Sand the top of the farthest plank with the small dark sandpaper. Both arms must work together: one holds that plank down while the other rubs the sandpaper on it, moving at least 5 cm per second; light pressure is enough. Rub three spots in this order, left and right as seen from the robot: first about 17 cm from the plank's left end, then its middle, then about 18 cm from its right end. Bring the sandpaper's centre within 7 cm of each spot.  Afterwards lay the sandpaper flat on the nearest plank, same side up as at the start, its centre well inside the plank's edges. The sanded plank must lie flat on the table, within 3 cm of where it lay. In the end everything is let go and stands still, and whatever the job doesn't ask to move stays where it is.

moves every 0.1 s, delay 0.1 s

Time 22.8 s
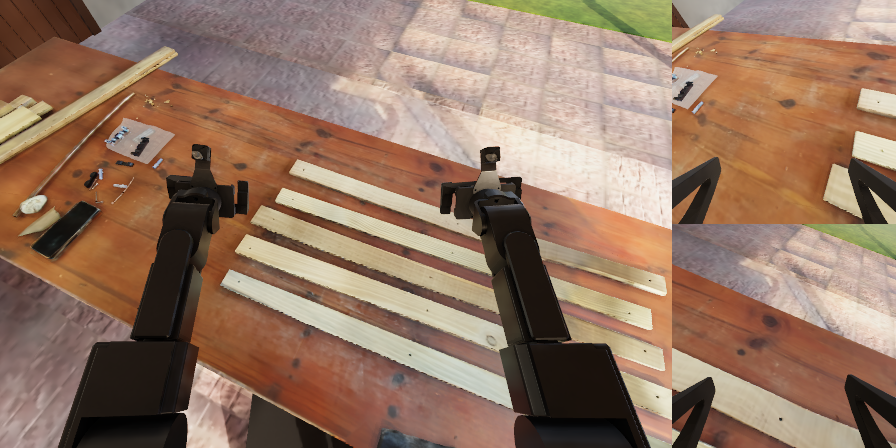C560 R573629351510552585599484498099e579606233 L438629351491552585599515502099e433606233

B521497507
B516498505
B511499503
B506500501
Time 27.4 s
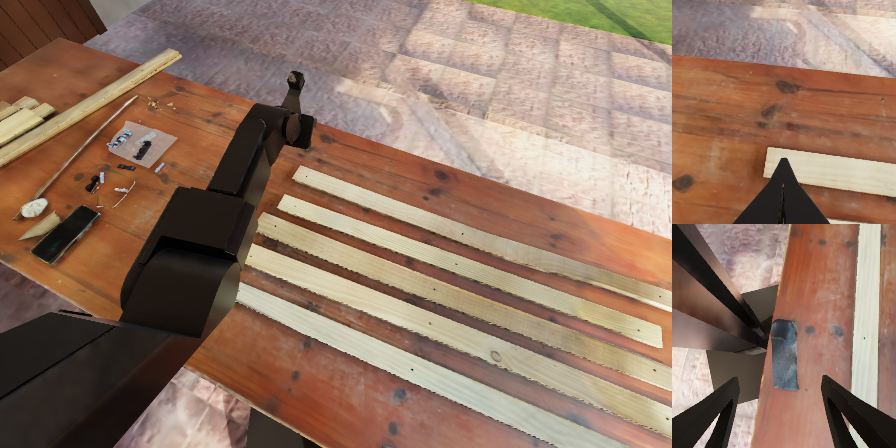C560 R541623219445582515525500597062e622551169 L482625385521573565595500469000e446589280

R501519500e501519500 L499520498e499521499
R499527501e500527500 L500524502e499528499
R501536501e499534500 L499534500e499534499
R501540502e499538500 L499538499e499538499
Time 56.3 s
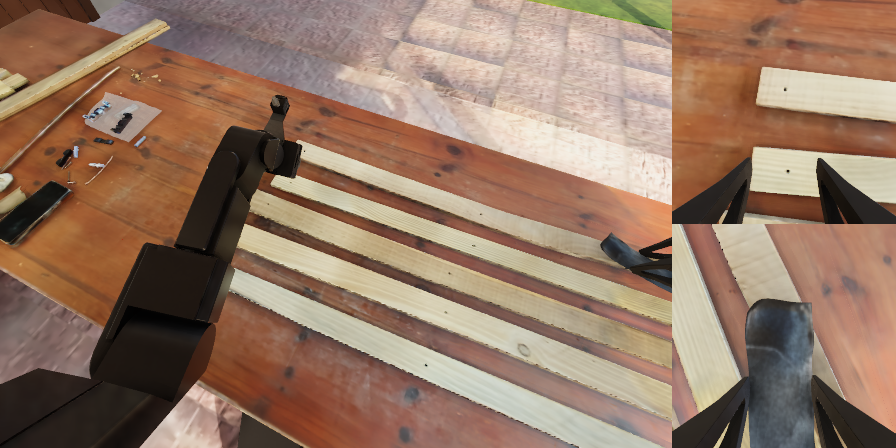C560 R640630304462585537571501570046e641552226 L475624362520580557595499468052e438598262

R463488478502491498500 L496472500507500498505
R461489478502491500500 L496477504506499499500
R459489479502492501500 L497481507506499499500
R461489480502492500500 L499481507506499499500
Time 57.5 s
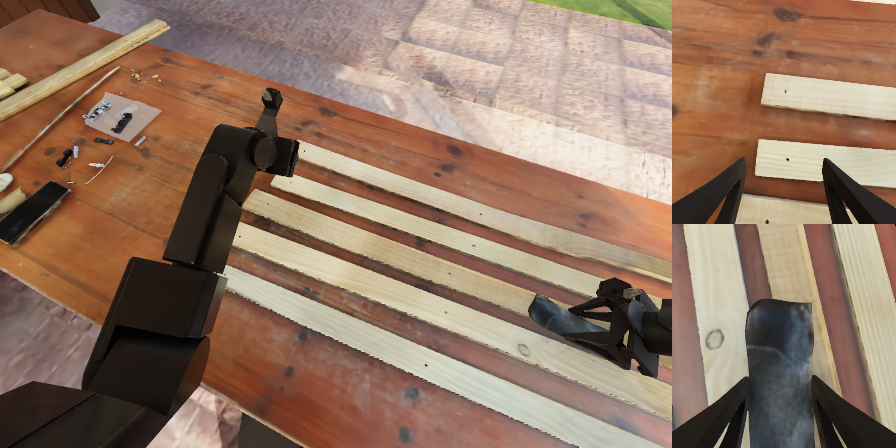C560 R596629275456585528554500584046e639549201 L474617359521576561595499469058e436600259

R458492478502493502500 L500498502
R457493477502492502500 L500499502
R456493475501493502500 L500499502
R456494474500493502500
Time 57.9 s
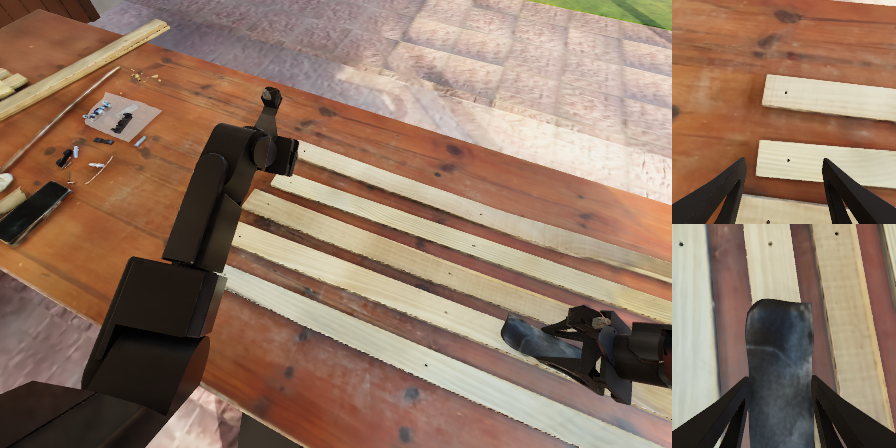C560 R582628267454585526548499588046e636553195 L474617360521576561595499469058e436600259

R455494473501492502500
R457494475501493502500
R464501479500495503500
R474508485501495502500
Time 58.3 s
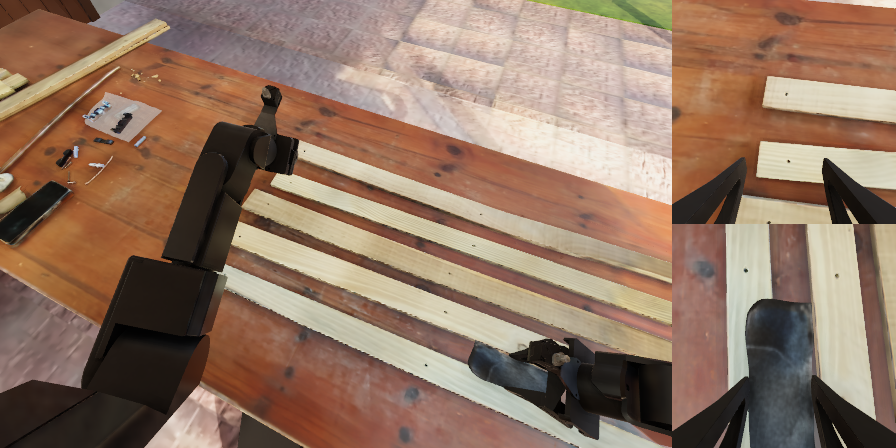C560 R566629257452585522541500591046e631558190 L474616360521576562595499469058e436599259

R487514493501497501500
R495516499
R502515503
R503510505
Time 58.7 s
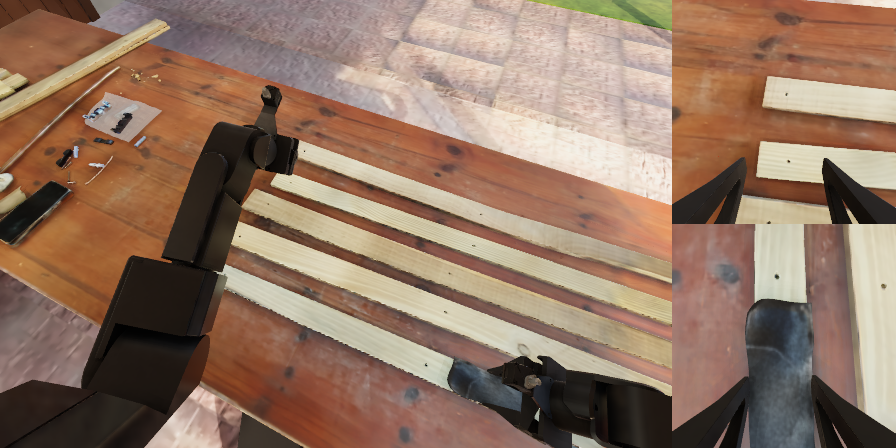C560 R561635253450584521539500592046e628563188 L474616360521576562595499469058e436599259

R502503504
R501500505
R501498505
R501498505
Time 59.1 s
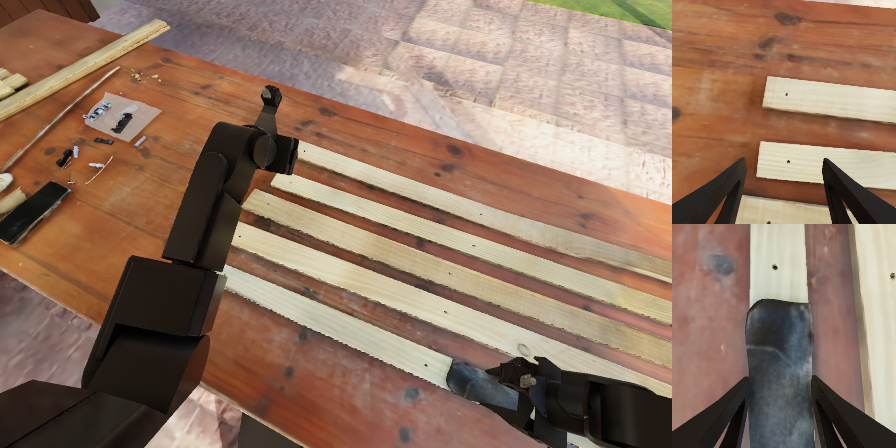C560 R561637253450584521539501592046e627564188 L474616360521576562595499469058e436599259

R501498505
R501498504
R501498504
R501499502
R501499502
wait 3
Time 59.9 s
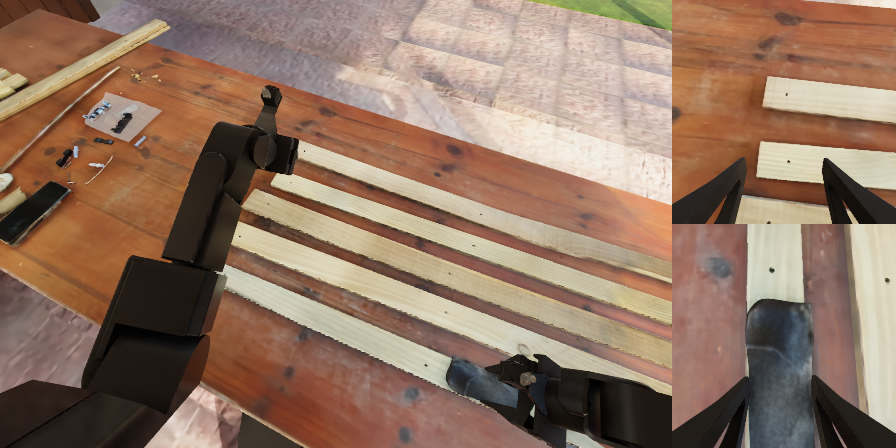C560 R561637254450584521539500592046e627564189 L474616360521576562595499469058e436599259

hold
hold
R500501500500500500517
R500501500500500500517
R500501500500500500510
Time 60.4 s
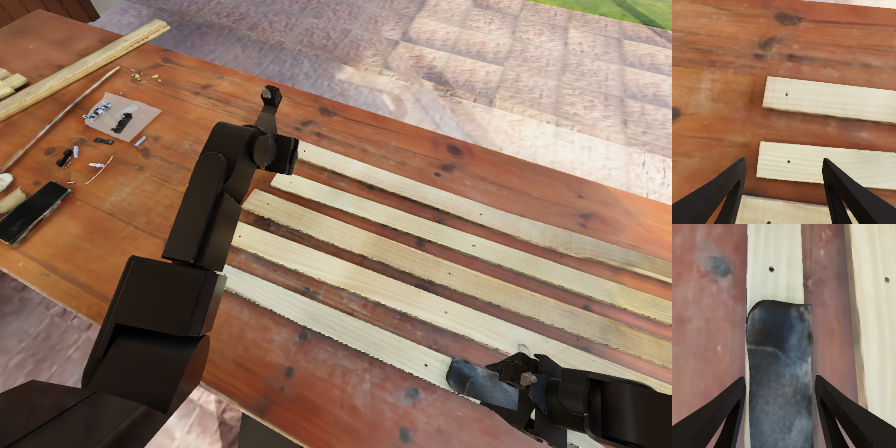C560 R561637254450584521539500592057e627564189 L474616360521576562595499469058e436599259

hold
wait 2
R500492500
R500483500
R504468498
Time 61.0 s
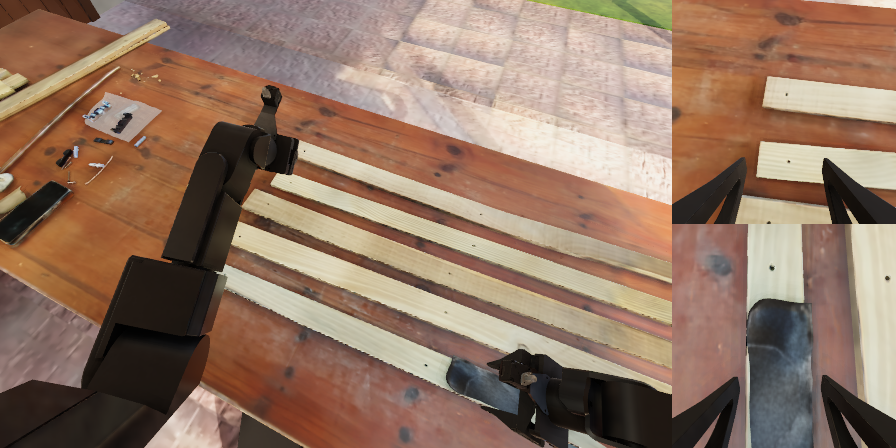C560 R561635254450584521539500592062e628562189 L474616360521576562595499469058e436599259

R510460493
R517462487500499500510
R519465487500499500510
R516475488499500499508
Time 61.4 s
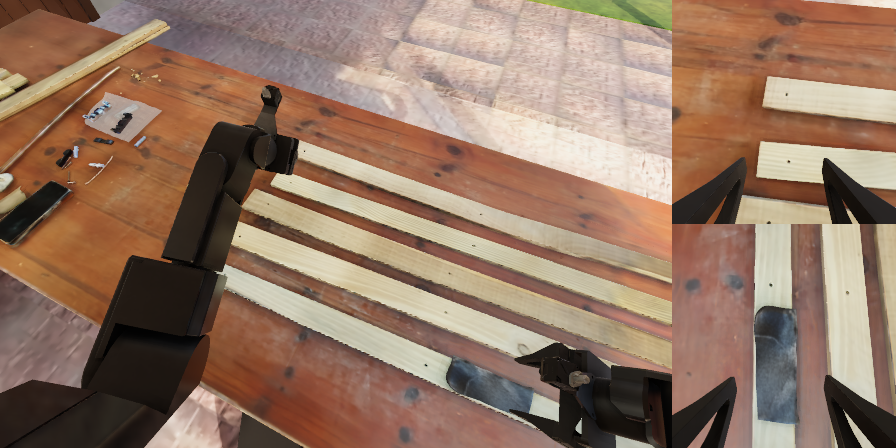C560 R567621253449584521538500592069e634550188 L474616360521576562595499469058e436599259

R511482491
R503490494
R500497495
R498499496
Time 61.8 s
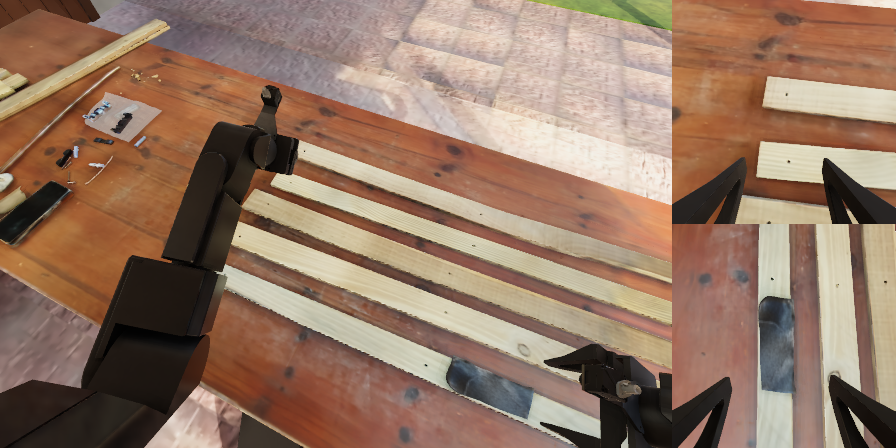C560 R571614251451584521538499592074e637541187 L474616360521576562595499469058e436599259

R498500496
R498500496
R498500496
R498500496
R500500498
hold
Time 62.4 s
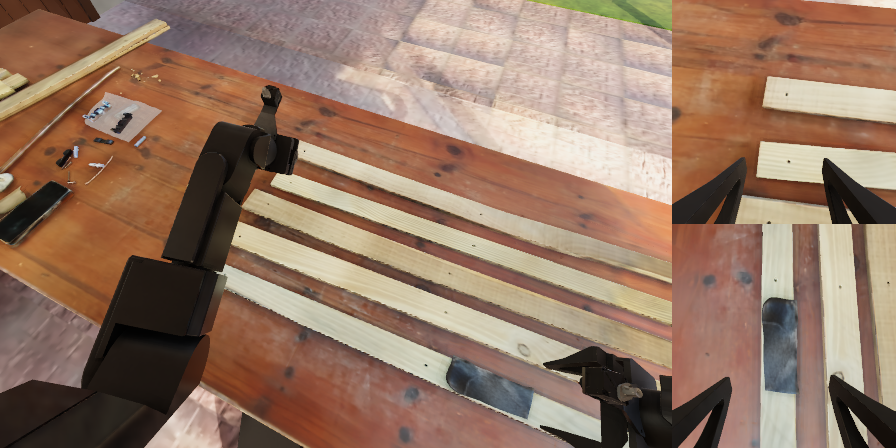C560 R570614250450584521538500592074e637540187 L474616360521576562595499469058e436599259

hold
hold
hold
hold
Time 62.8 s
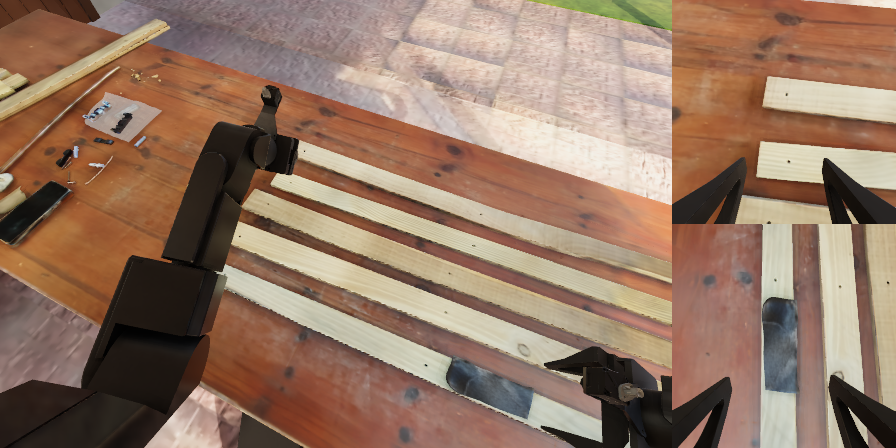C560 R570614250450584521538500592074e637540186 L474616360521576562595499469058e436599259

hold
hold
hold
hold
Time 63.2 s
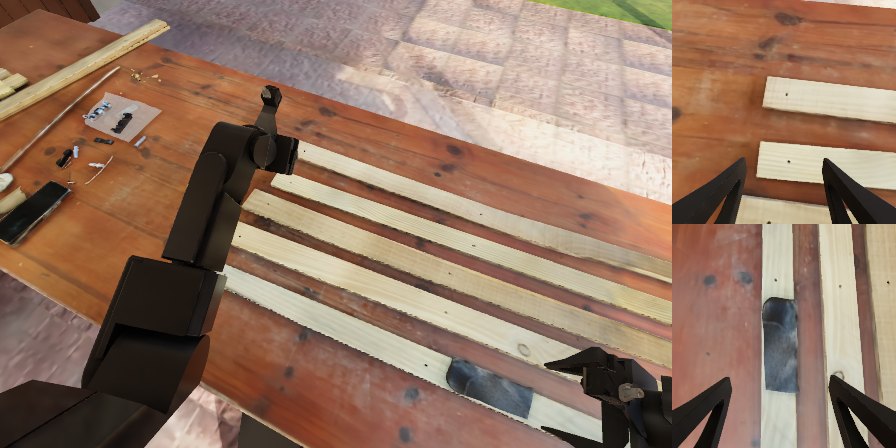C560 R570614250450584521538500592074e637540186 L474616360521576562595499469058e436599259

hold
hold
hold
hold
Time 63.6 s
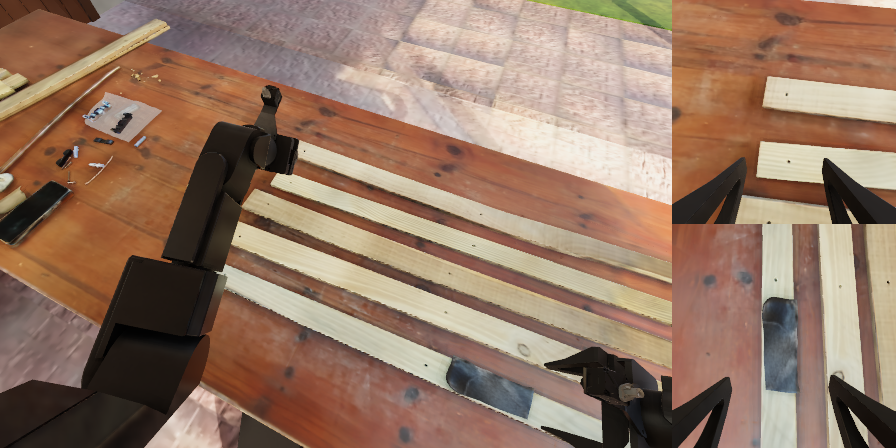C560 R570614250450584521538500592074e637540186 L474616360521576562595499469058e436599259

done
